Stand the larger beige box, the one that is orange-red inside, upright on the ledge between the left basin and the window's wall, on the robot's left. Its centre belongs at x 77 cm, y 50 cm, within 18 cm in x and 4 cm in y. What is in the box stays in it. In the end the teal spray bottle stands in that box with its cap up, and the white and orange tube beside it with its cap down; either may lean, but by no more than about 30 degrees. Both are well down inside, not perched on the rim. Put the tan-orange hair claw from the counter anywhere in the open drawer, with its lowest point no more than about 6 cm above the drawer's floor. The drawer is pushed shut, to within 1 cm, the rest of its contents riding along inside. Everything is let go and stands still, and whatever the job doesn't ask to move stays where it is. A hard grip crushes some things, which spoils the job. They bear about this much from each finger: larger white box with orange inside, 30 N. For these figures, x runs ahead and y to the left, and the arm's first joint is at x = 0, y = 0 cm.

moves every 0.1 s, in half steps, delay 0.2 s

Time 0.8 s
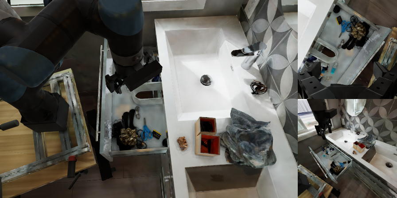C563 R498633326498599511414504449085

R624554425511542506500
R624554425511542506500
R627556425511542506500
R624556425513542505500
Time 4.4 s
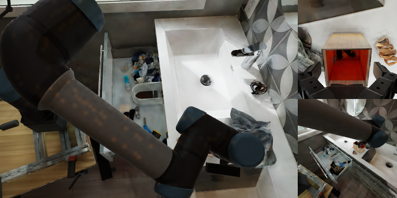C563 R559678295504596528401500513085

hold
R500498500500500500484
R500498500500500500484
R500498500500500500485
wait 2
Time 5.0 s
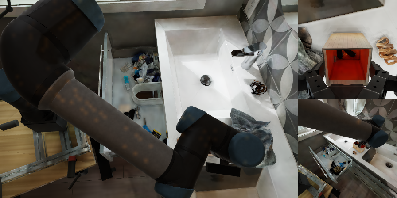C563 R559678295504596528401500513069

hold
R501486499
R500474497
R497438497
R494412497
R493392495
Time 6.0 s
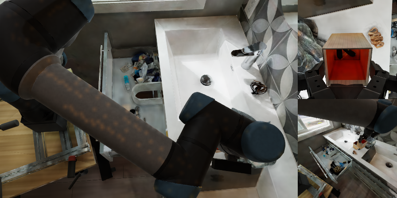C563 R558656296503596528401500513069

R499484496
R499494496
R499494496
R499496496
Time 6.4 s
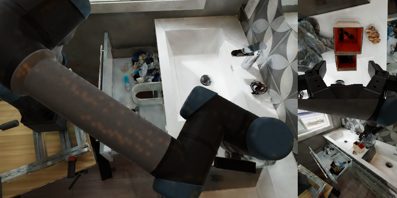C563 R558653295503596528401500513069

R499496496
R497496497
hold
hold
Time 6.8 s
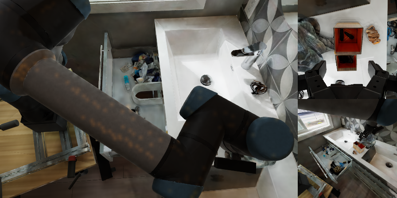C563 R558653295504596528401500513069

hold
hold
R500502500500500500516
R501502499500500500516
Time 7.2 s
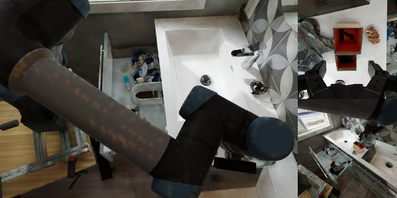C563 R558652295504596528401500513069

R500502497500500500515
hold
R496512487
R495520477
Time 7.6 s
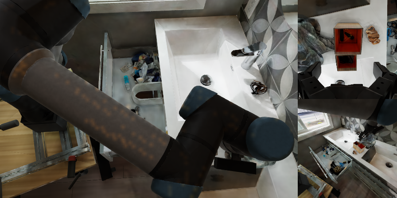C563 R558652295504596528401500513085

R495548477501502501500
R498570486
R500590506
R502594520
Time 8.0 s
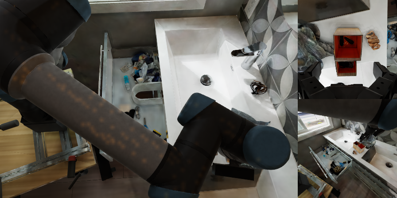C563 R557659291504596528401500514085

R503584524
R503570521
R502552517
R501544516
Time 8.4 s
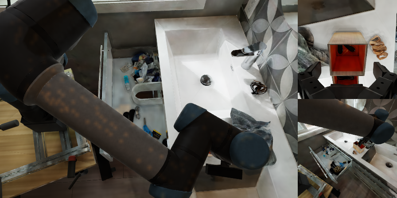C563 R557672294504596527401500514085

R502528511
R501518510
R501512507
R500510506
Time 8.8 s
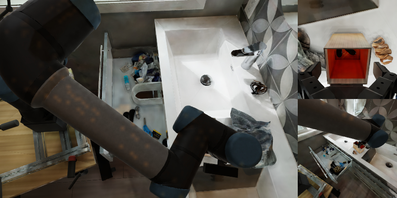C563 R557677295504596528401500514085

R501508504
R501508504
R501506504
R500502503
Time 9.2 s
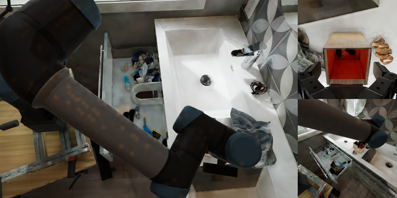C563 R557677295504596528401500514085

hold
hold
hold
R500500500501500499484
R500500500501500499484
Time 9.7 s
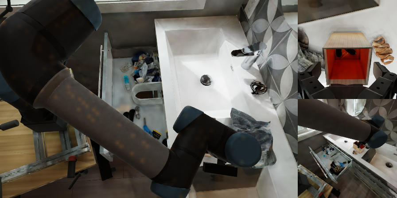C563 R557678296504596528401500514085

R500500500500500500485
hold
hold
hold
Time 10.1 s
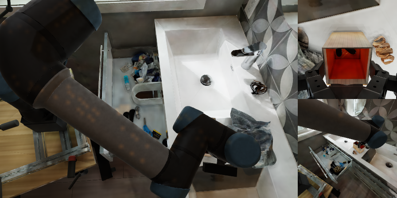C563 R557678296504596528401500514069

hold
R500486497
R500474497
R499440496
R496410496
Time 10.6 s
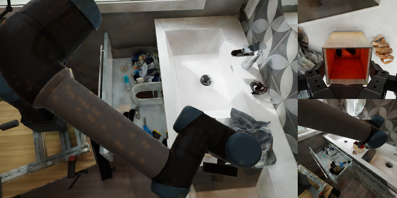C563 R557675296503596529401499514069

R493390495
R490388495
R493414495
R496438496
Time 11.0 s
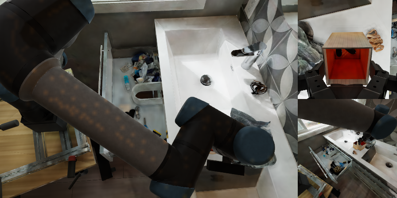C563 R556660296503596529401499514069

R497468497
R499480496
R500488497
R500490497
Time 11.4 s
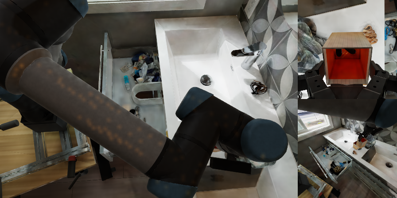C563 R555654295503596529401499514069

R500492497
R500492497
R499494499
R500496500
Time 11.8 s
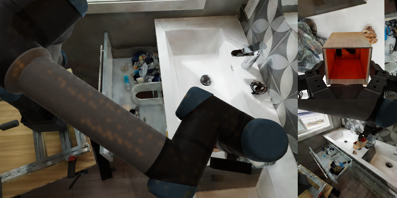C563 R556653295504596528401500514069

hold
hold
hold
hold
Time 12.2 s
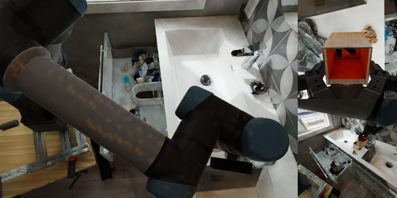C563 R556653295504596528401500514069

R498498513
R495498527497496500500
R487496563494492500500
R483494591493488501500
R479492625492486500500
R475490639490484501500
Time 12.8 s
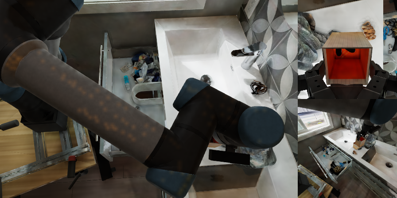C563 R553652307502597525400500509069

R473492649489484499500
R473492649490484501500
R476498649492486500500
R476502649493488501500
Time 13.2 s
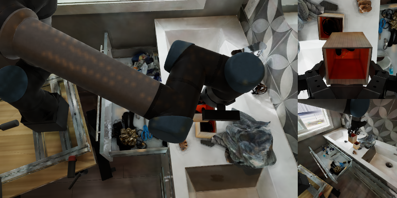C563 R549650330500598519400500500069

R476508649494492500500
R477510650497494500500
R479514649
R479518649
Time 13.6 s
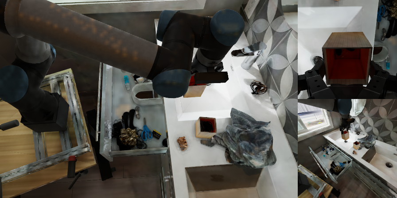C563 R544651361499599516400500494069

R479520649
R480522651
R480524651
R480526651
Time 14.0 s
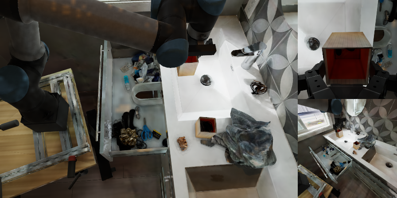C563 R541654384499599516400500493069

R480526651
R480526651
R480526651
R482526649
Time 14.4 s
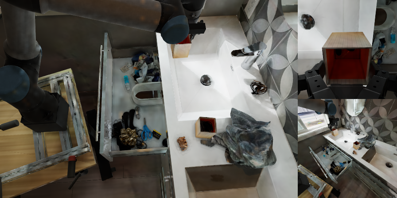C563 R537657411499599516400500493069

R482528649
R482528649
R480528651
R480526651
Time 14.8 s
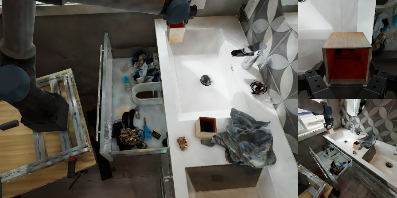C563 R534661439499599516400500493069

R481530645
R481534639
R485550603
R488562573
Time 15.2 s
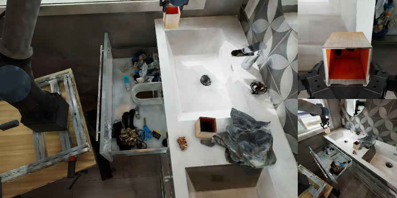C563 R531664465499599516400500493069

R493566536
R496560525
R498546510
R497538506
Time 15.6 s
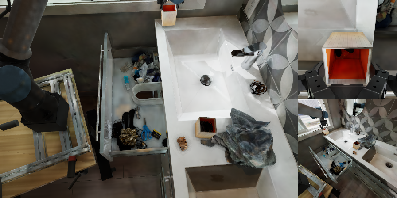C563 R530674475499599516400500493069

R496524501
R496518501
R496514501
R497514503
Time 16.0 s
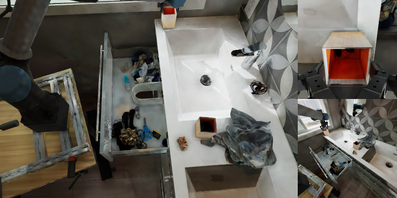C563 R530677475499599516400500493069

R497508503
R499504501
hold
hold
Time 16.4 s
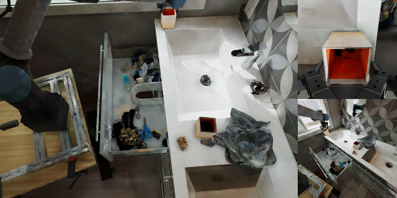C563 R529678475499599516400500493069

hold
R500500500500500500516
R500500500500500500516
R500500500500500500515
R500498500
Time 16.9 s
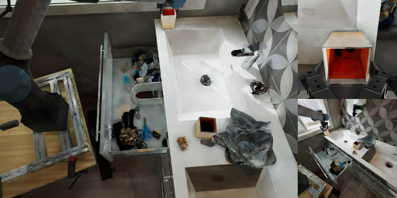C563 R529678475499599516400500493083

R500484497
R499472496
R495446486
R493426477499500499500
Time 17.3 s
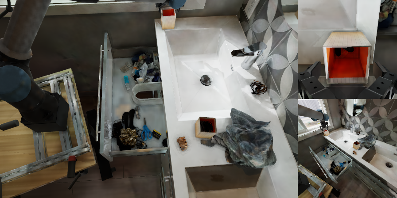C563 R529677475498599515400499493085

R468442453497498494500
R445470437496496493500
R416496414495494491500
R407500404495494491500
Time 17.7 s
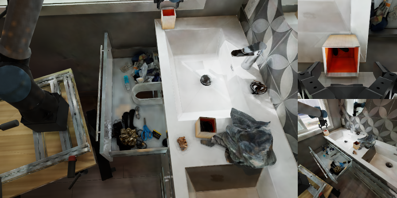C563 R521670466500599513400501492085

R399510395493492490500
R399512395495492488500
R402522395495492491500
R404528395495494491500
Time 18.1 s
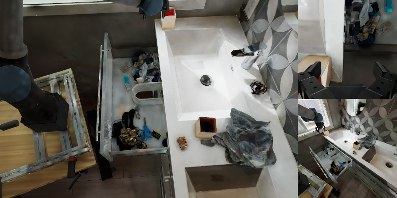C563 R504673450504599509401505487085

R413544395495494491460
R416554398496496490460
R424570402496496493460
R428576403497496494469
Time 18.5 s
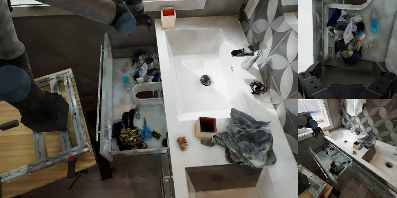C563 R485684428509599506402510483059

R435586405497496494485
R439590407497496494494
R446602414497498494500
R450610418497498497500
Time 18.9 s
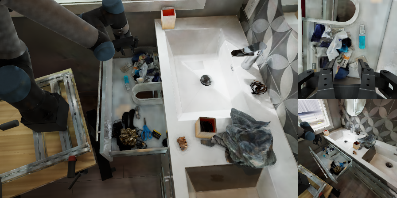C563 R472701411512599504403513480036

R469626442
R485638460499498499500
R504634483
R510620493
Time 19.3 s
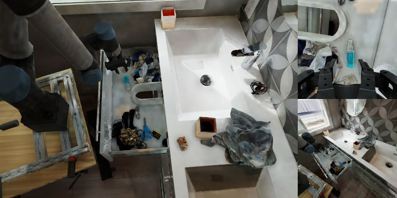C563 R467724401513599503403514479036

R514582501
R511554501
R507520499
R506508500
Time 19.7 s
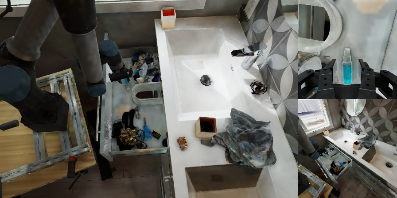C563 R468739401513599503403514479036

R504500499
R504500499
R504498499
R503498500
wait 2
R504510502
R506520500
R507546502500496500500
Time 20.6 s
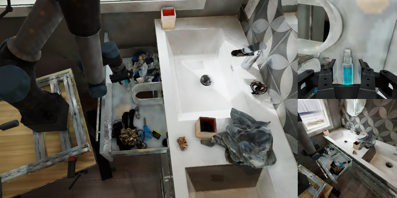C563 R468740401514599503403514479036

R507564502
R507574502500494500500
R507570502
R507554502
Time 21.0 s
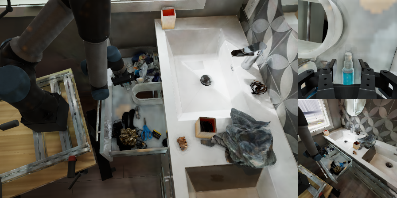C563 R470750401514599503404514477036

R504540502
R503528500
R501526501
R501516501
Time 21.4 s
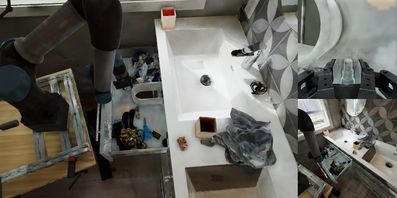C563 R471758402514599503404514476036

R500508500
hold
hold
R499500501500500500464
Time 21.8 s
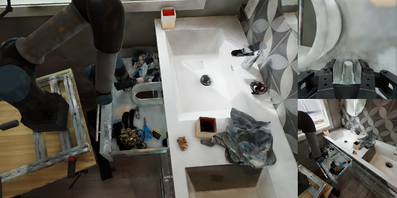C563 R471760401514599503404514476036

R499498501500500500464
R499498501500500500466
R500498500500500500481
R500498500500500500481
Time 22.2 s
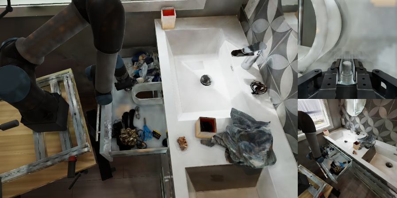C563 R471760402514599503404514476019

R500498500500500500481
R497484500
R497472500
R496436501499498499490
R496408501
R502374509496492493490
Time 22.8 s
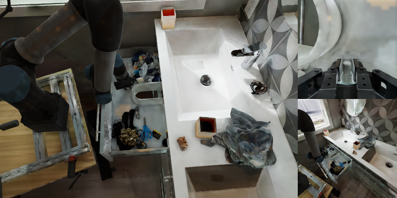C563 R470753401514599503404514475019

R512360516493486490490
R517352522492482485490
R519352524491480484490
R520356533487472477490
